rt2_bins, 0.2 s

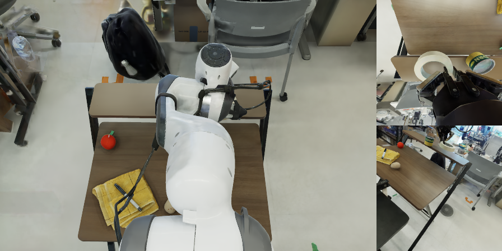R 833 -23 192, 27 3 -96, -8 100 1, 21. Camera 245 2 1034, 51 3 -86, 5 -100 -1

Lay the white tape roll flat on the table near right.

0 128 128 128 128 128 128 254
